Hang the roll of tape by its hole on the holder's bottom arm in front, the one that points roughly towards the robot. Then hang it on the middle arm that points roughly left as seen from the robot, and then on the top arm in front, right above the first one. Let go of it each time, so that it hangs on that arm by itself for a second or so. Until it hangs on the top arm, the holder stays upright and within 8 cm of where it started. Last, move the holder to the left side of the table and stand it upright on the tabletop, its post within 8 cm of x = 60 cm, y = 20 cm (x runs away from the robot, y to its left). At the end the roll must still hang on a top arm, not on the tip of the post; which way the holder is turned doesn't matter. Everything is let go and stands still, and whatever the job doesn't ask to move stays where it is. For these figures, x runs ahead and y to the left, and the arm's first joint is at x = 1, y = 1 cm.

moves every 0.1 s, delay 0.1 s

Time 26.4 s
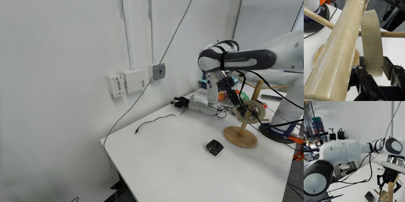C529 R606589382546576454450479416038e622531310

R500503506501499499527
R498503505500499499518
R497503502500500499508
R497502501
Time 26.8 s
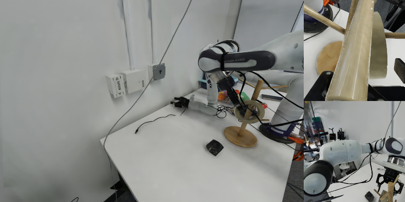C529 R607589384547576455450481415070e622532310

R497501500
hold
hold
hold
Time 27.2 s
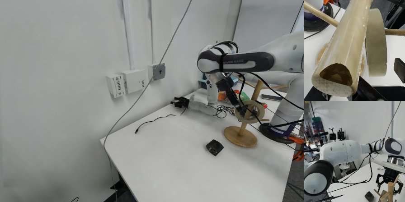C529 R606590384548576456451481415069e622532310

hold
hold
hold
hold
hold
hold
R500499500500500500500
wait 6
R500499500500500500460
R500499500500500500460
R500499500500500500460
R500499500500500500460
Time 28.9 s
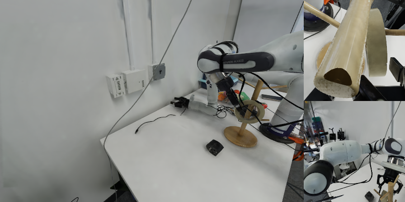C529 R606590384548576456451481415047e622532310

R500500500500500500460
R500500500500500500463
R501500499500500500472
R501500499500500500474
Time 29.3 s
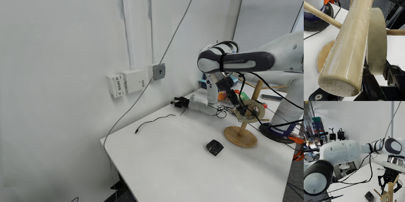C529 R606590384547576456451482415026e622532310

R500500499499500500474
R500500499499500500474
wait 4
R500493497
R499486496
R494476489
R488467483
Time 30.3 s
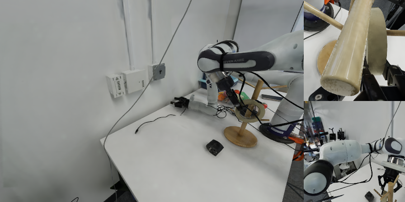C529 R606589384547577456451481415026e621531309

R478457471e486433476
R470450462e484428470
R464447454
R463447450
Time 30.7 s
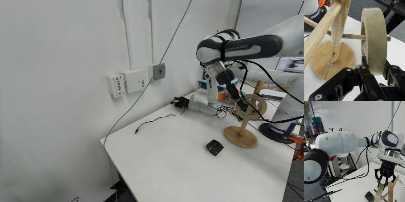C529 R600578379547577456453480414026e619519305

R467449448500495500490
R472450447500489501490
R487454450500484502490
R502457454500480502490
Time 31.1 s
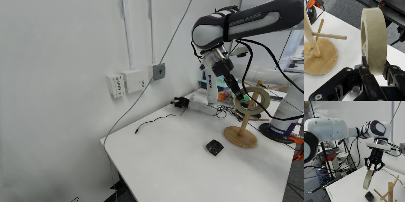C529 R588563366548578459459479411026e615502295

R523465461500478502490
R539472466500476503490
R551480472500475504490
R557486474500474504490
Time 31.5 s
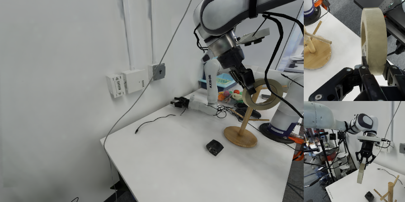C529 R591551355553580471483477404026e621481279

R545493480500481503490
R544495482501480503490
R543495486502478504490
R548495490502475505490
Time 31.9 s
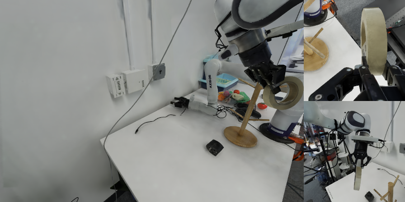C529 R602550349554581479501474403026e631469268

R551494490502474505490
R554492492502474506490
R555492494502474507490
R542492498503480506490
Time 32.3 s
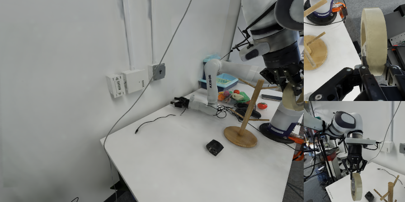C529 R615550345554583491526473407026e643461256

R542492504503481505490
R543493510503479505490
R534493513503483504490
R532495523503482505490
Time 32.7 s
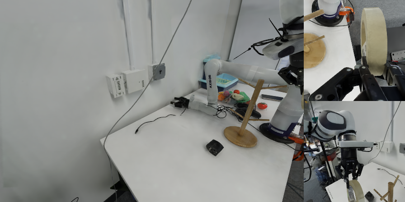C529 R627550344551586501545475414026e655457246

R528496531503482505490
R524495534503484504490
R517495535502486503490
R509494535502489502490
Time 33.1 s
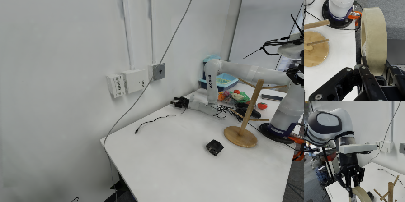C529 R635552348545589509560477423026e660457242

R503494534503490501490
R501493533503492500490
R502494532503494500490
R503494531503495500490
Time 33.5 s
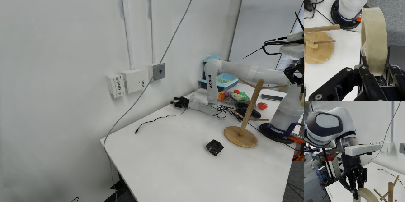C529 R635552353541590513568479430026e661457242

R503493531503496499490
R503493531503496499490
R503492531503496499490
R504491530503497499490
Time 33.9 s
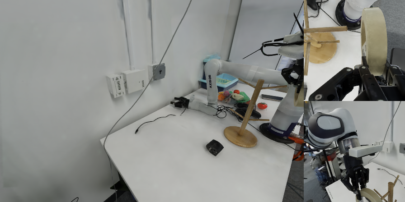C529 R635554355539591515572480433026e660457243

R504489528503498499490
R505488526503499499490
R504488525503500498490
R504488524503500498490
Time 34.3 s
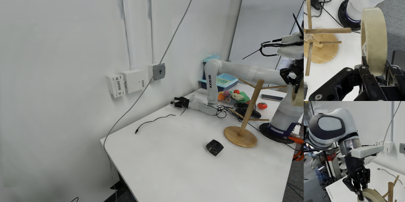C529 R635554357539591515573480435026e660457244

R504488523503500498490
R503490521503500499490
R502492515
R501495509
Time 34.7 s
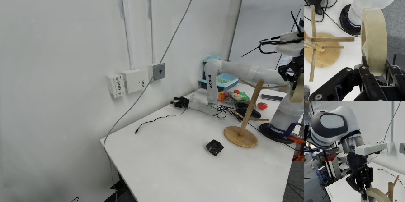C529 R636552361540590517573480434026e659457245

R500498503
hold
R499500498
R499500497
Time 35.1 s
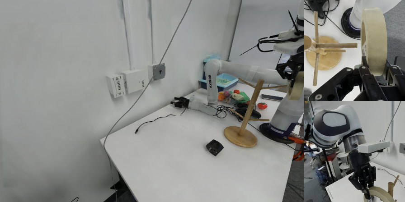C529 R636551363540590518573481434025e658457247

R499500497
R499500497
R499500497
R499500497
R499500497
R499500497
R500500497
R489508505
R479515514499501500490
R477517516
R473522521
R470525525498503501490
